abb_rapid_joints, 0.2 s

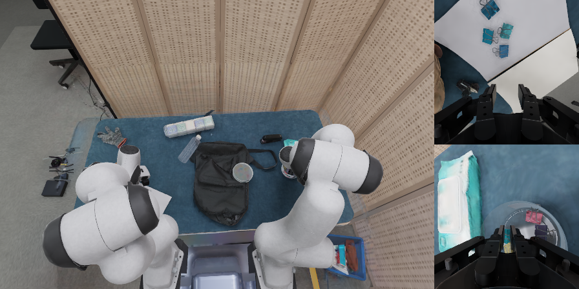R joints -13 16 -11 -143 -106 169 144, 438 -415 41, 28 -37 -89, -90 23 -38, 10. L joints 36 -16 -12 -168 30 137 14, 225 426 109, -33 28 -90, -84 -53 14, 34. Camera -96 2 1160, 51 0 -86, 0 -100 0
T_ROB_R: MoveAbsJ [-13.0,16.2,-10.6,-142.8,-106.0,169.2,144.3], vmax, fine, tool0;
T_ROB_R: g_MoveTo 10.2;
T_ROB_L: MoveAbsJ [36.2,-15.6,-12.0,-167.8,29.9,137.2,14.3], vmax, fine, tool0;
T_ROB_L: g_MoveTo 33.8;

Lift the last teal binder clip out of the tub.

T_ROB_R: MoveAbsJ [-13.2,17.2,-10.5,-142.0,-106.8,169.3,145.2], vmax, fine, tool0;
T_ROB_R: g_MoveTo 10.1;
